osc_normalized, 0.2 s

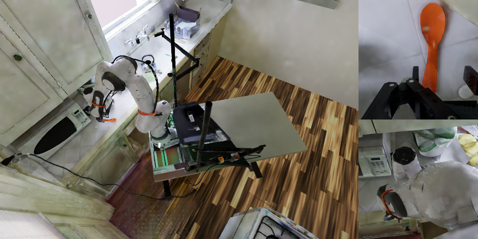R 423 -266 47, 5 -1 -100, 24 97 1, 65. Camera -42 619 1294, -10 -52 -85, -98 19 0

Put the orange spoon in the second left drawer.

[0.005, -0.019, -0.075, 0.000, 0.000, 0.000, -0.47]
